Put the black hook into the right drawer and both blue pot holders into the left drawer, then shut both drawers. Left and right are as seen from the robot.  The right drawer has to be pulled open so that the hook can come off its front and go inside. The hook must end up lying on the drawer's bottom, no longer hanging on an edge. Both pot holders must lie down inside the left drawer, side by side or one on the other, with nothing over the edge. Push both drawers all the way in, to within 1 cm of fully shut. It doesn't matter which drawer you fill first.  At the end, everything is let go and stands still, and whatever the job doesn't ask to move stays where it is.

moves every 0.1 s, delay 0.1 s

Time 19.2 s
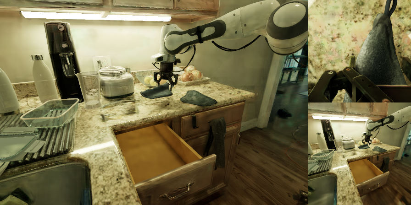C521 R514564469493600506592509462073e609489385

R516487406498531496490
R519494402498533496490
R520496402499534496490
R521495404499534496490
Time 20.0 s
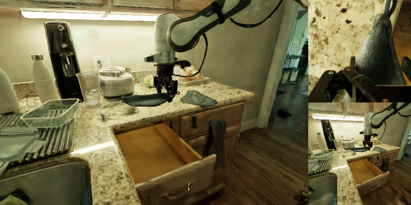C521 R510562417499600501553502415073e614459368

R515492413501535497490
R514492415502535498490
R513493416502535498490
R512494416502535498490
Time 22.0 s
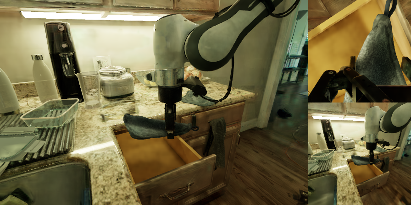C521 R511571364503600499485500401073e613449349

hold
hold
hold
hold
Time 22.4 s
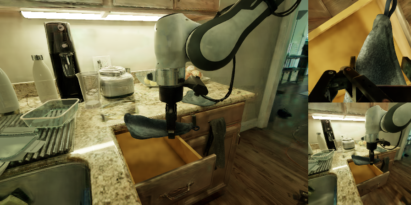C521 R511571364502600500486500401073e614449349

R498516500
R498531499500501500490
R497552499499502499490
R496569498499503499490
R492578503499508499490
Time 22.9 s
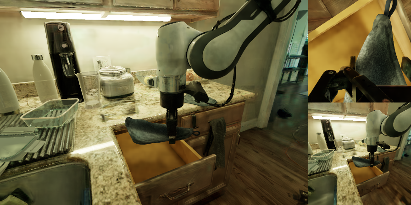C521 R512577364502600500485501401073e612451350

R489580508499513500490
R486569517499520500490
R482557526499526500490
R479543533500531499490
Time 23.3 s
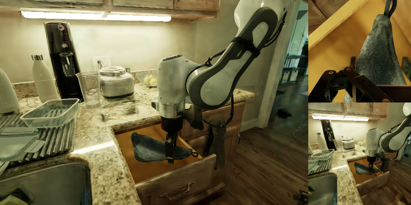C521 R512598366502600499470500404073e604460355

R477533537500534499490
R477528536500536500490
R477527535499537500490
R479527533499536500490
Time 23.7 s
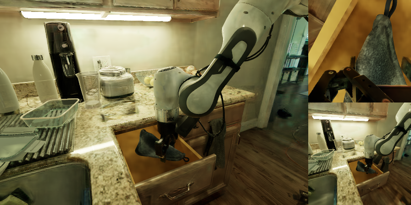C521 R509607377502600499440500420073e599468358

R480529532499535499490
R481530527499526499490
R483531522499518499490
R486526513499510499515
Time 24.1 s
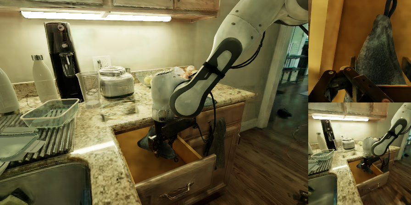C521 R506612387500600499418500443073e595474360

R489519506499505499515
R491513502499503499515
R493509500499502499510
R495508500
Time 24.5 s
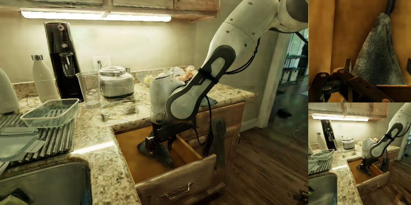C521 R504615389500600499415499448087e593478362

R497509501
R498508500
R499507499
R499504499
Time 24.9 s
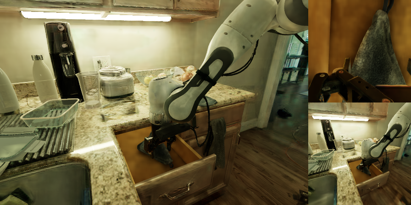C521 R503617390500600498414499449088e592480361

hold
hold
R501498500
R501498500
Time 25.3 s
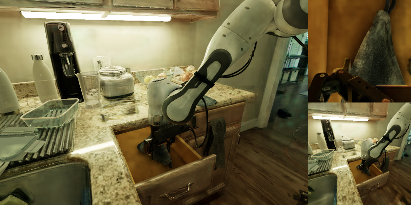C521 R503618389501600498414500450088e591481361

R502499500
R502499500
R502499500
R501499500
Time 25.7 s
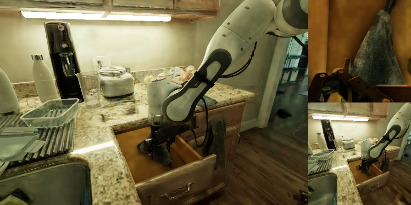C521 R503618389501600498414500449088e591481361

R501499500
R501499500
R501499500
R501499500
R501499500
R501499500
R501499500
R501499500
R501484500
R500470500
R501450500
R504436498
